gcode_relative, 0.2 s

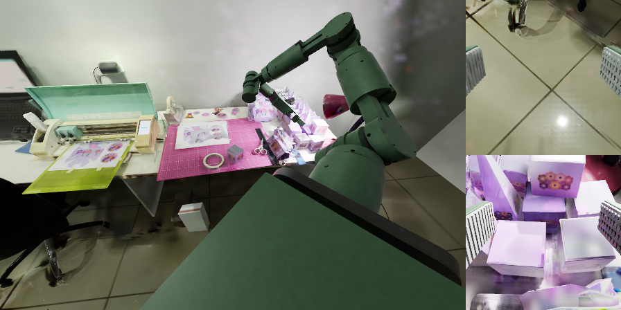R 299 -798 137, -51 -58 -63, -75 66 -1, 79. L 605 435 -214, 72 2 -69, 0 -100 -3, 85. Base. Head -49 46. Camera 92 -42 581, 47 -54 -70, -76 -65 -1

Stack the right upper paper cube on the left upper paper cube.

T1 G91 G1 X-55.5 Y-37.9 Z6.1 A-2.7 B3.4 C-7.1 S79.8
M100 (base) 0.1 0.0 -0.3
